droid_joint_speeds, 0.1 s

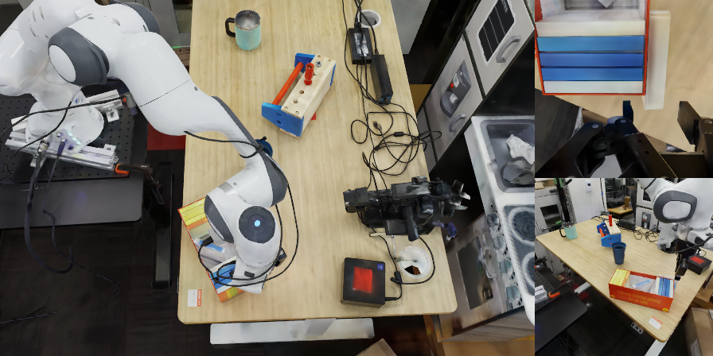R joints -24 47 -23 -89 22 132 10, 506 -486 124, -1 0 -100, 92 39 -1, 47. Camera 508 -780 1244, 3 45 -89, 100 -6 0

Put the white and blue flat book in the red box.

[-0.08, 0.15, 0.07, 0.11, 0.05, 0.05, -0.06, 0.46]
